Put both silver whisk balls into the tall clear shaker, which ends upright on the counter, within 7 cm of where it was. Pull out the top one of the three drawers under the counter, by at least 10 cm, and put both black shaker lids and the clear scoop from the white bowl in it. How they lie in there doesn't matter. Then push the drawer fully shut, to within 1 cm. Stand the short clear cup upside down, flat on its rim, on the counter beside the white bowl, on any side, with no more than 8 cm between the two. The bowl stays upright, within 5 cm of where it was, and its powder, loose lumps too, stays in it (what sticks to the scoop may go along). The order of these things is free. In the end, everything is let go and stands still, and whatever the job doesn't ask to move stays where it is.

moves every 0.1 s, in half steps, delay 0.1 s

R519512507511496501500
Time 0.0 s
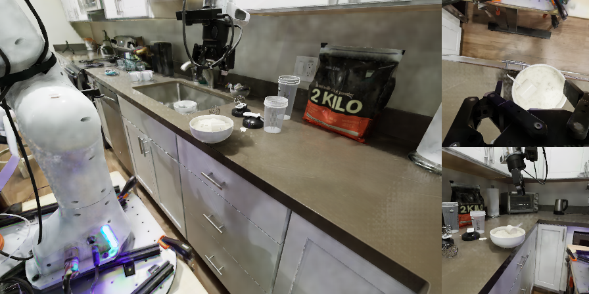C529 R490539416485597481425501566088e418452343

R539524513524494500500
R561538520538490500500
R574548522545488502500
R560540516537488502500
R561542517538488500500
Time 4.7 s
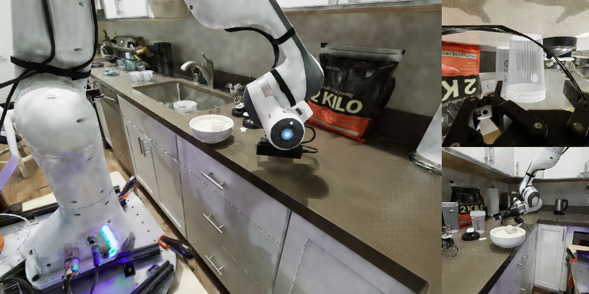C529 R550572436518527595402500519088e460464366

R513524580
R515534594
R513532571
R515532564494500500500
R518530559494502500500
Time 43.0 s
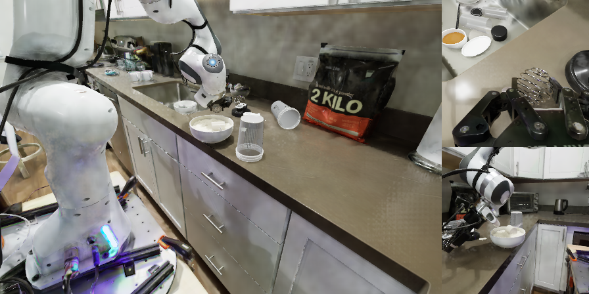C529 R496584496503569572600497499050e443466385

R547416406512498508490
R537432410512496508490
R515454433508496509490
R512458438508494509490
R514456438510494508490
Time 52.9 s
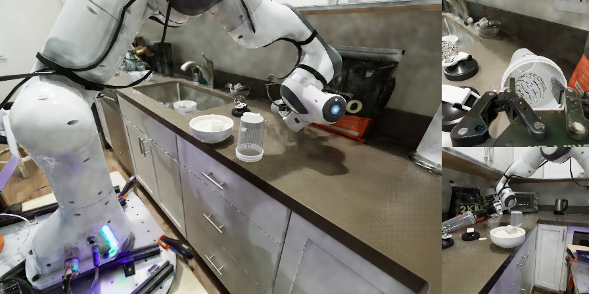C529 R571573468497530595600500503055e478484378

hold
hold
hold
hold
R503516494
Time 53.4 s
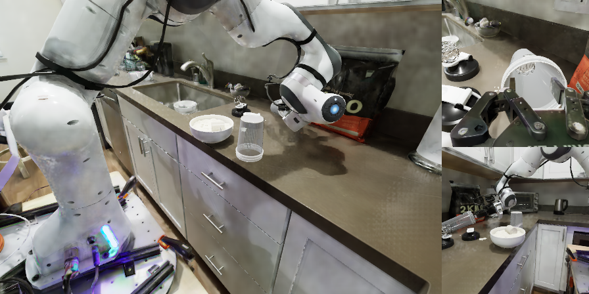C529 R570572468497530595600501503055e478484377

R503532489
R503530489
R503538489
R506540492
R506540492
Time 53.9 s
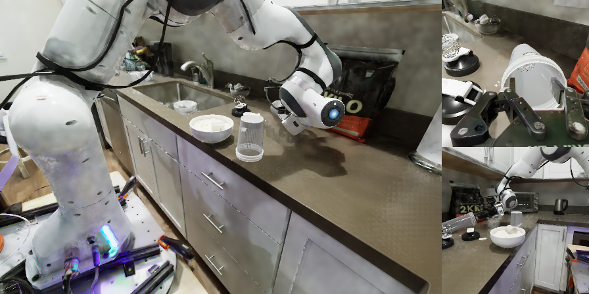C529 R570576466497531595600501503055e479484377

R507532496
R507528499
R507524499
R507524499
R507524499
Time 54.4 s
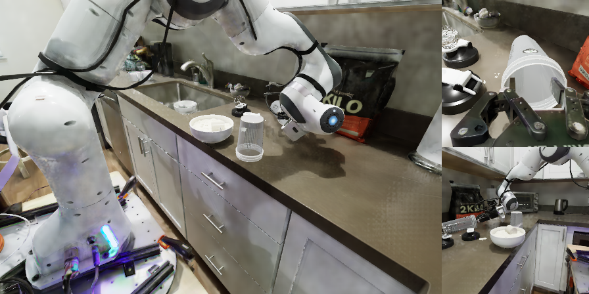C529 R570580464497532595600501503055e480486377

R507524499
R508520500
R508514503
R508508503
R508506506
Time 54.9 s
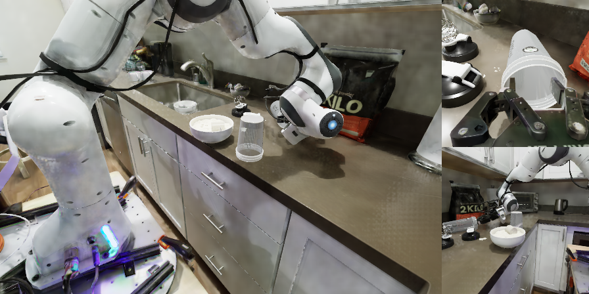C529 R570583463497532595600501503055e481487377

R508504506
R508504506
R510502505
R510502505
R507502502
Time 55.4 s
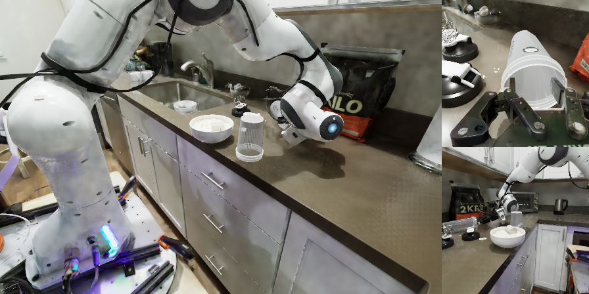C529 R570584463497530595600500503055e482488377

R504502502
hold
hold
hold
hold
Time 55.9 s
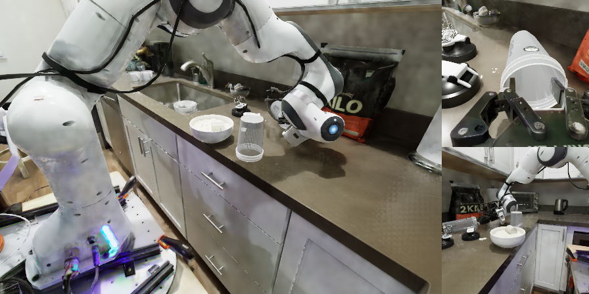C529 R571584464497529596600500503055e483489377

R495492477
R491486457
R489478434
R486472419
R483470418
R481470425
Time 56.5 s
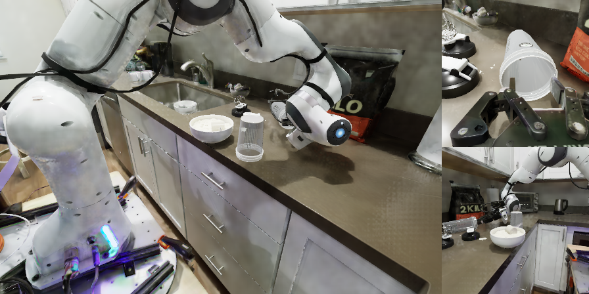C529 R573583456498529596600500502055e483488375

R473446452490498501500
R467422476484498501500
R442396507474498502500
R421384529466502504500
R403406542463504504508
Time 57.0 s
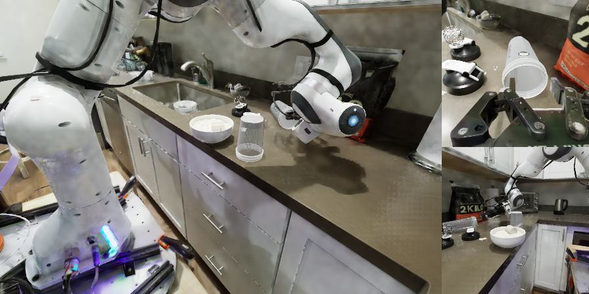C529 R572572450497533594600498503055e478480371

R392432544466506504508
R388460537469506504505
R413486514477506505500
R417498513479504503504
R417504516479504503500
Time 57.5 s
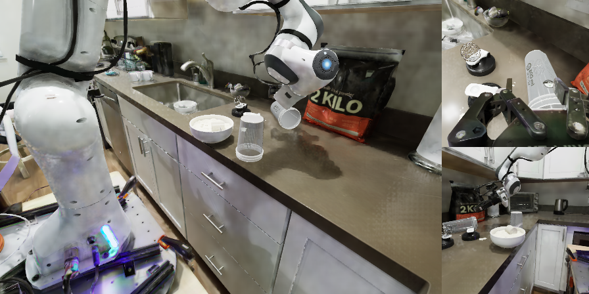C529 R558560462498548588600499503064e462468372

R408504527477504502500
R424500520481504503500
R421500523482504501505
R418502523482504501505
R412506528479506500500
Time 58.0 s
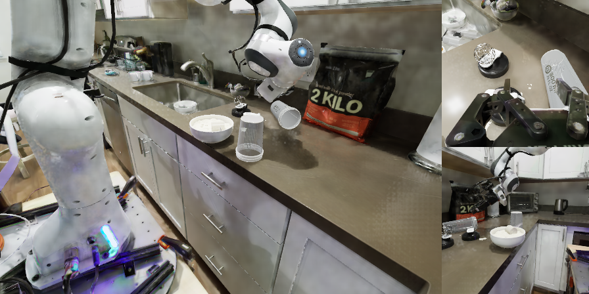C529 R547561469498555583600500502071e456464372

R427502518483504502500
R424500520482504501505
R428500519483504499505
R430500518483504499500
R433500518483504499500
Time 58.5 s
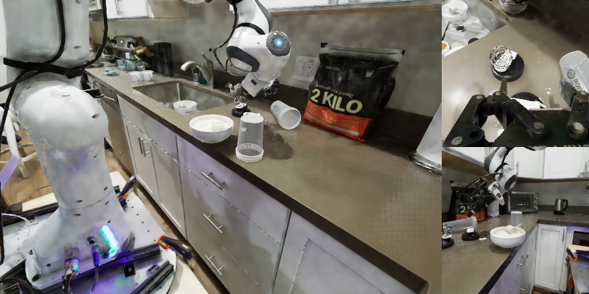C529 R535563476499562578600500501078e450462373

R449498506486504499500
R457496501489504499500
R463496498492504500500
R466496495492504500500
R468494497490504498500
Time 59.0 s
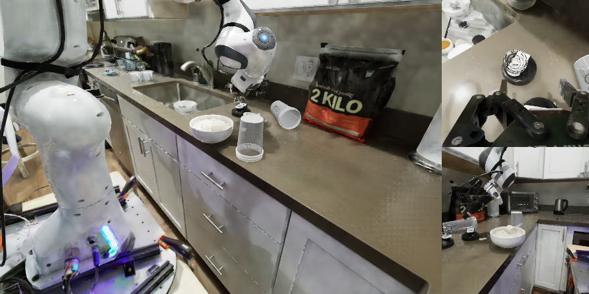C529 R527564481499566575600501500078e447462374

R468494497490502498500
R469492496492502497500
R469492496493502498500
R471492494493504498500
R476492492493504498500
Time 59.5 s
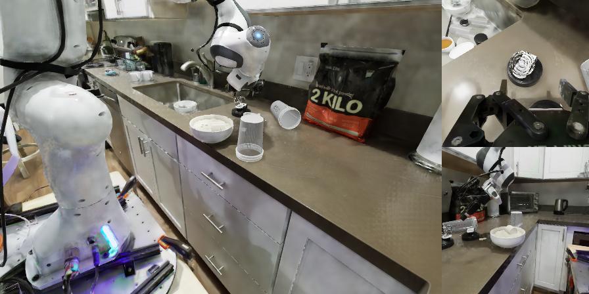C529 R524565483499568573600501500077e446461374

R481492488493504498500
R485490487494502497500
R487490485
R487490485
R487490485
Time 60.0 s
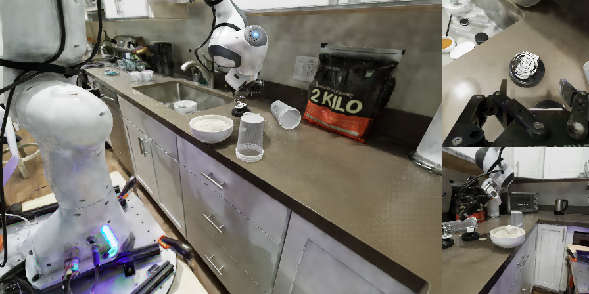C529 R523565484500569573600501500077e446461374

R488490487
R489492491
R495496494
hold
hold
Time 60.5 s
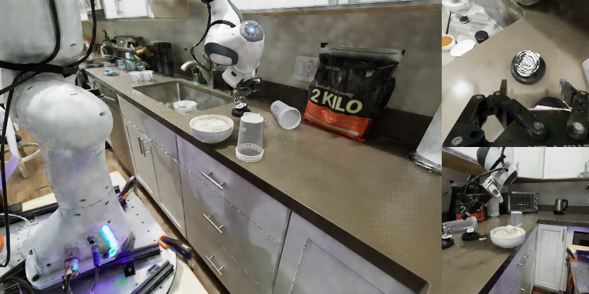C529 R521563482501570572600500499077e444460372

R503504503
R503504503
R504502504
R504502504
R504502504
R504502504
R504502504
R504502504
R505516523
R506530543
R507546567
R510556583
R512546570
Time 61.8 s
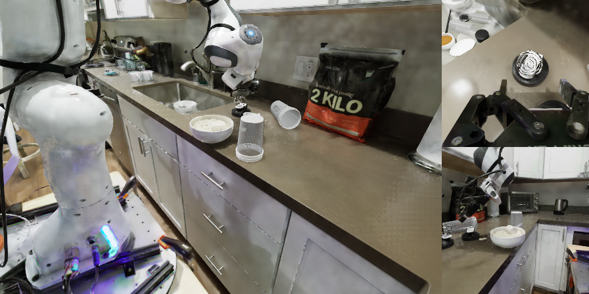C529 R520567486500571571600500500077e445462376

R514546569
R515544567
R515540564
R514540560
R513528545
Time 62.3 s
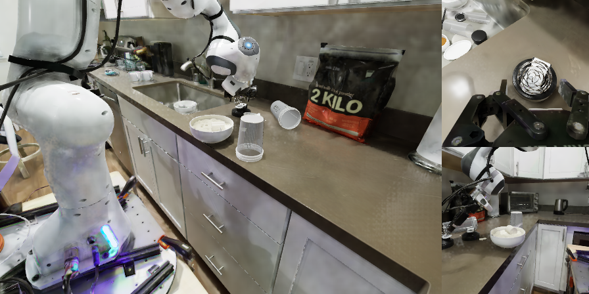C529 R520576497500571570600500500077e450468385

R513516529
R512504519
R511498512
R508496509
R507496507
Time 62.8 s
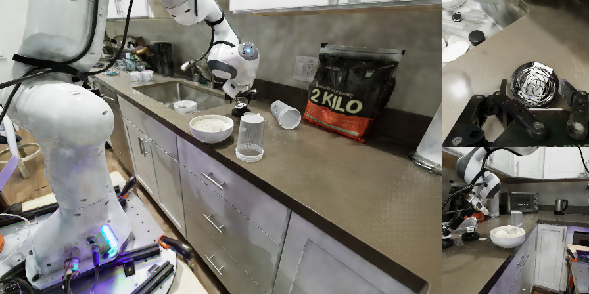C529 R521579501500571570600501499077e452471389

R504498504504500499460
R503500503501500499460
R501502501501500499460
R501502499500500500460
R500500500500500500460
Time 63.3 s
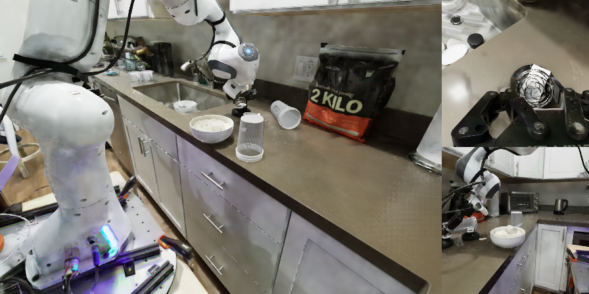C529 R522579501501570571600500499052e452472389

R500500500500500500460
R500500500500500500460
R500500500500500500460
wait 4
R503470489500500503490
R508440479
R517438450499500511490
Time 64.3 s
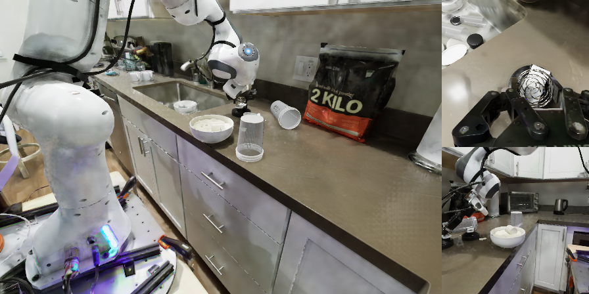C529 R523578501501570572600500498051e452471388

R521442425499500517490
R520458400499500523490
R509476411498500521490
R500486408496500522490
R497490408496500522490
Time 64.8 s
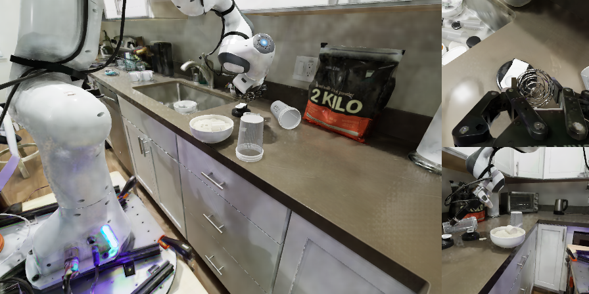C529 R531571491498569573600505497051e453468382

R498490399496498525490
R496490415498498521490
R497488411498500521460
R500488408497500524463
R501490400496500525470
